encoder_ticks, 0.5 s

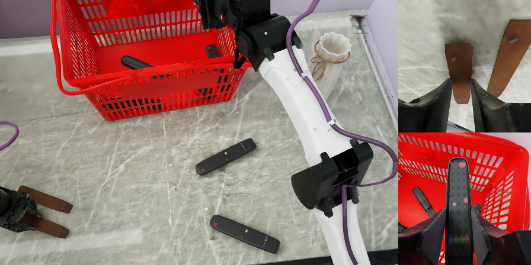R joints 25 144 157 -33 1 0, 614 -26 280, 86 39 -35, 41 -91 0, 35. L joints 28 95 50 -46 0 -42, 216 390 17, 0 -1 -100, 94 -35 0, 28. Camera 14 0 870, 44 0 -90, -1 -100 0
2331,3690,3830,1674,2054,2043,35,2367,3131,2617,1529,2049,1571,28

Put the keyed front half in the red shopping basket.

2330,3704,3870,1650,2047,2041,56,2367,3131,2617,1529,2049,1571,54
